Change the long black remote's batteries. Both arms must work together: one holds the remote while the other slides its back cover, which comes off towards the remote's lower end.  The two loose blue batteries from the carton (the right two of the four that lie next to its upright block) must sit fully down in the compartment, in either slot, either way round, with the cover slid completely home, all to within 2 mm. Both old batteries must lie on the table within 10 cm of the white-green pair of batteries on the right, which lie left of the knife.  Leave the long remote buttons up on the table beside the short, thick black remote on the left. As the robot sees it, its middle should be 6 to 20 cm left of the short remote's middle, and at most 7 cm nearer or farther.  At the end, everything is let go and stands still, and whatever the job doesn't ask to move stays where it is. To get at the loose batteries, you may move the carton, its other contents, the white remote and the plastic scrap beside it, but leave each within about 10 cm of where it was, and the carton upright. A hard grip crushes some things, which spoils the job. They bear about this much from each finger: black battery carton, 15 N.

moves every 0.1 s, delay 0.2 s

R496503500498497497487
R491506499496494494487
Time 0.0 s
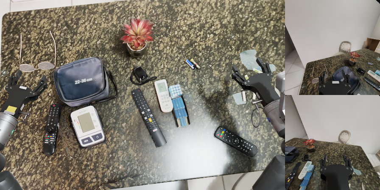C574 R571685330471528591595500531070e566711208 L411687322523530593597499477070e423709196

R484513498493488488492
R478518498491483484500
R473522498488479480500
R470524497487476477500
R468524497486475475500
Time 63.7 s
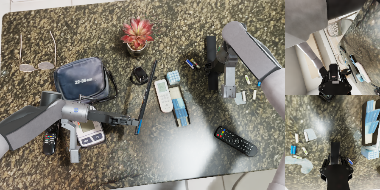C574 R560737341497600500400497503038e590643271 L489699287598510485496593536038e383652246

R471472474509498524500
R468476467509498527500e546501451
R466479466510498528500e539506449
R467481464510499528500
R467482463509499529500
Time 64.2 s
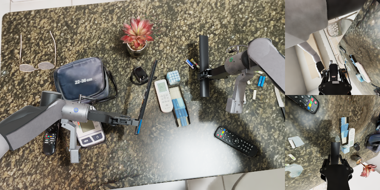C574 R548724330461591512408461497038e607640256 L489699287598510485496593536038e383652246

R467483463509498529500
R467483463509498528500
R467484462508498528500
R467485462508498528500
R468487461508498527500
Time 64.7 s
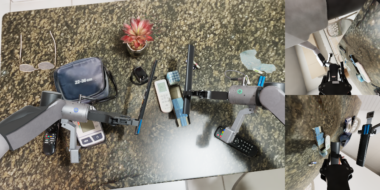C574 R528711311416549524446418481038e619645235 L489699287598510485496593536038e383652246

R467486461508498527500
R465486463507498527500
R462487464507497526500
R464491474505497518500
R466495485502498511500e491523514
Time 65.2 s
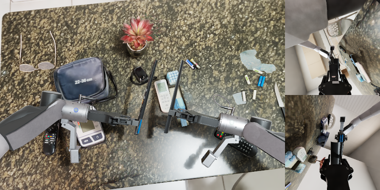C574 R511700294403497526493407464038e619650233 L489699287598510485496593536038e383652246

R471494496501499506500e492519511
R474497501
R482497503
R488496502
R494497501
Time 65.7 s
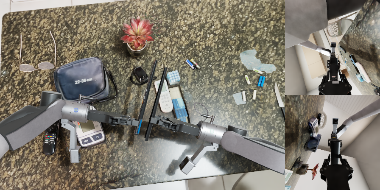C574 R499699291404488524503407463038e615657239 L489699287598510485496593536038e383652246

R497497501
R498498501
R498498501
R498498501
R498498501
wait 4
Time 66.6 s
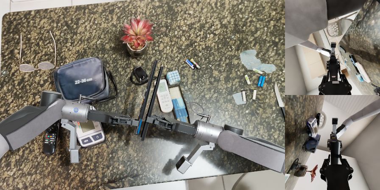C574 R497699291404487524503407463038e615658240 L489699287598510485496593536038e383652246

R496499501
R491498502
R490498502
R491498502
R493499502
R494499501
R496499501
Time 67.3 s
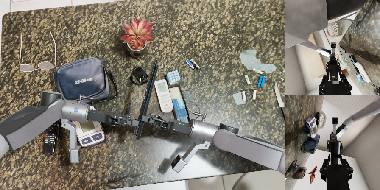C574 R493698292404487524503407463038e613659242 L489699287598510485496593536038e383652246

R496499501
R497499501
R498499500
L501500498
L501500498
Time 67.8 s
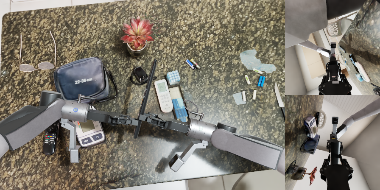C574 R492698293404488524503407463038e613660243 L489700287598510485495593536038e383652245

L501500498
L501500498
L501500498
L501500498
L501500498
L501500498
L501500498
L501500498
L501500498
R500498501 L501500498
R501497504 L501500498
R502497506 L501500498
R503496508 L501500498
R503496508 L501500498
R503496508
R504496509
R505496511 L501501498
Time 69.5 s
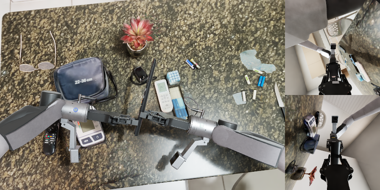C574 R492697295403488523503407464038e612659244 L489699287598510485496593536038e383652245

R505497510 L501501498
R503498506 L500501498
R503498506 L500501498
R503498506 L500501498
R503498506 L500501498
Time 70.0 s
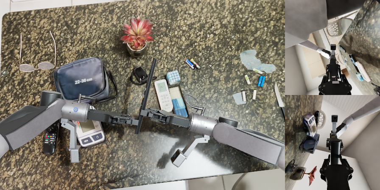C574 R493696296403488522504407464038e612659244 L489699288598510485496593536038e383652245

R503498506 L500501498
R503498506 L500501498
R503498506 L500501498
R503498506 L500501498
R503498506 L500501498
R503498506 L500502498
R503498506 L500502498
R503498506 L500502498
R502500502500502501490 L500502498
R500501498 L500502498
R500501498500501500519 L500502498
R501501499500500500519 L500502498
R501501499500500500513
R501502498 L499499502
R501502498 L499499502
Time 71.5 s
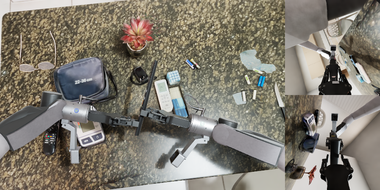C574 R493696296404487524504407463055e613659244 L490700286598510484496593535038e384652246

R501502498 L499499502
R500502498 L499499502
R504502497
R508503496
R518504494 L496499501
R526505493 L493498500
R534506492 L481500499500499503490
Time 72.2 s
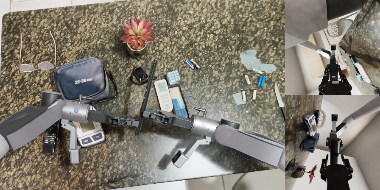C574 R496696294404486524504407463055e614658241 L489699287598510485496593535038e382651244

R539507491 L471501498500499506490
R537508492 L457505497500496513490
R532508493 L447508496500494518490
R522505495 L439510495500493523490
R515504498 L436512494500492527490
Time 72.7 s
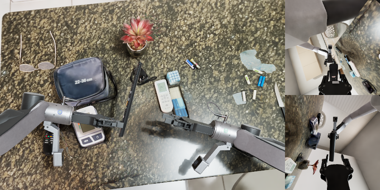C574 R513699290404486523504407463055e618654234 L471702285596527489478592534038e377646233

R507502499 L435511494501492527490
R503502500 L435511495501492527490
L436511495501491527490
L437511495501491527490
L437513495505490525490
